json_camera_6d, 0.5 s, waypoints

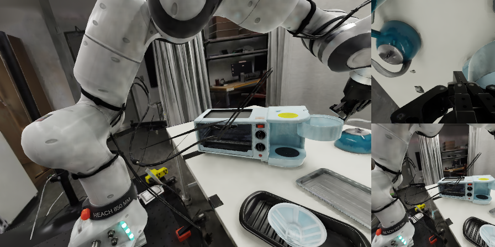R 536 -16 515, 30 64 70, -93 37 6, 0. Camera 426, -16 -93 -32
{"arm": {"position": [0.536, -0.016, 0.515], "rotation": [0.219, 0.671, -0.708, -0.928, 0.368, 0.062], "gripper": 0.000}}

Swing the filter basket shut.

{"arm": {"position": [0.476, 0.006, 0.489], "rotation": [0.223, 0.661, -0.717, -0.951, 0.308, -0.012], "gripper": 0.000}}
